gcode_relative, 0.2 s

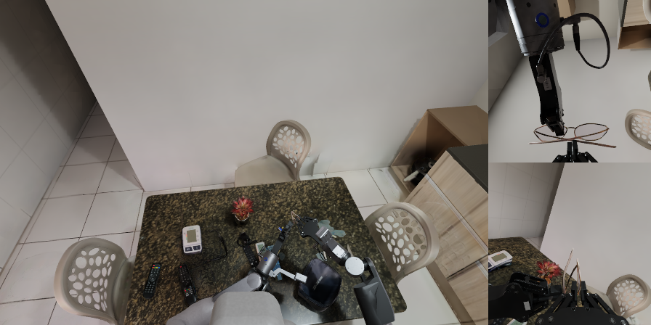R 456 -217 340, 81 59 -6, 57 -75 33, 5. L 448 -190 309, 74 -58 34, 26 -22 -94, 0. Camera -45 23 1224, 68 -3 -73, -5 -100 0

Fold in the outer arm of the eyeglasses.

T1 G91 G1 X0.4 Y-0.8 Z0.0 A0.0 B0.0 C0.0 S0.0
T2 G91 G1 X1.2 Y-4.7 Z-2.8
